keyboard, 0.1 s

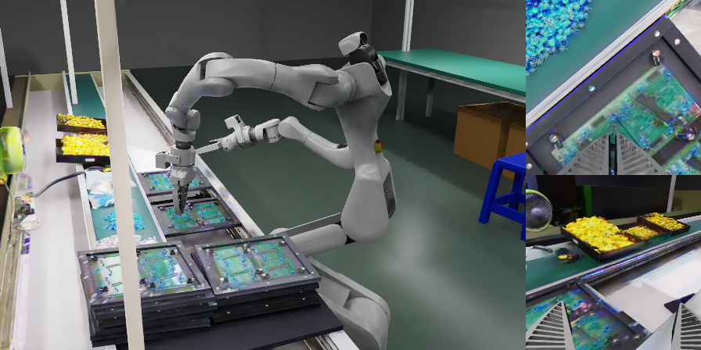R -246 698 2251, -86 33 38, 40 -2 92, 118. L -289 784 1779, -10 99 4, 35 0 94, 5. Base. Camera 806, 0 34 94, 100 0 0

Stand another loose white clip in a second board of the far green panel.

L> d1 f5 x5
